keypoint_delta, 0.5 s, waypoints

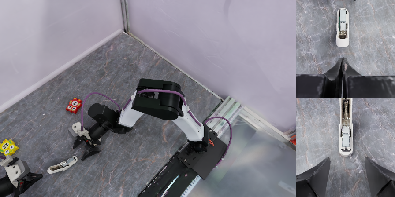R -270 771 192, -74 24 -63, -65 -1 76, 59. L -382 726 94, 63 58 52, 65 -1 -76, 0. Camera 805, 1 87 50, 100 -1 0

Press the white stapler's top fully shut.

R486508487500502497496502505 L507506506498501501498501500
